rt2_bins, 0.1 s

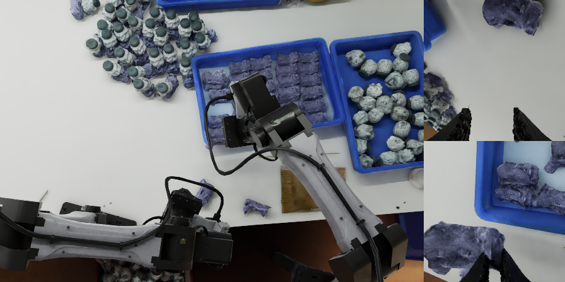R 292 36 154, 4 37 -93, 44 -84 -32, 12. L 119 107 129, 49 16 -86, -87 16 -47, 34. Camera 97 30 952, 20 5 -98, 26 -97 0

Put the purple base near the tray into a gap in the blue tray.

0 139 125 128 125 119 126 255 128 128 125 125 137 127 160
